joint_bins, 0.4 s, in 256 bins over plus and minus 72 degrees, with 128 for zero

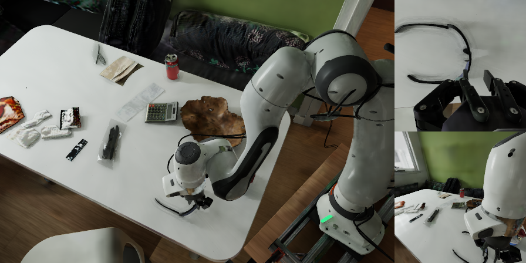R joints -3 25 44 -135 -33 150 -41, 344 347 81, -5 -1 -100, -96 -29 5, 35. Camera 36 597 1135, 42 -36 -83, -67 -74 -1

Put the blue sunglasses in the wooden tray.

128 128 128 129 129 127 128 103
